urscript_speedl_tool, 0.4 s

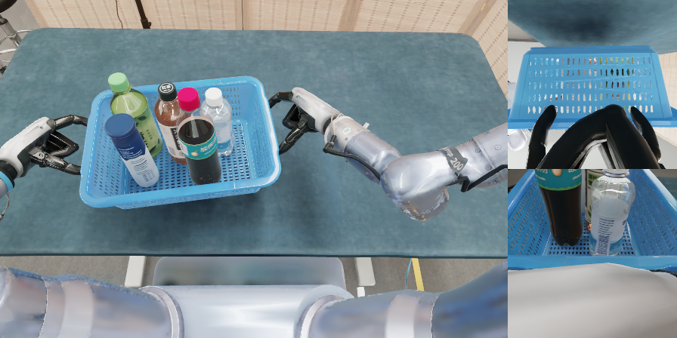R 40 516 392, -84 53 -10, -12 0 99, 96, tips -16 77 132, -24 158 132, -27 83 82, -42 84 70, -57 82 62. L -301 517 347, 97 20 15, -15 1 99, 90, tips 21 76 133, 33 153 134, 32 80 79, 45 82 66, 61 82 59. Camera 666, 1 86 51, 100 -1 0

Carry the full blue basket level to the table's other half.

speedl(in_tool([0.038, 0.031, 0.113, 0.07, 0.01, -0.05]), a=5) # right
rq_move(0) # right
set_thumb([0.000, 0.000, 0.000]) # right
set_index([0.000, 0.000, 0.000]) # right
set_middle([0.000, 0.000, 0.000]) # right
set_ring([0.000, 0.000, 0.000]) # right
set_little([0.000, 0.000, 0.000]) # right
speedl(in_tool([0.045, 0.000, -0.111, -0.09, 0.00, -0.01]), a=5) # left
rq_move(0) # left
set_thumb([0.000, 0.000, 0.000]) # left
set_index([0.000, 0.000, 0.000]) # left
set_middle([0.000, 0.000, 0.000]) # left
set_ring([0.000, 0.000, 0.000]) # left
set_little([0.000, 0.000, 0.000]) # left
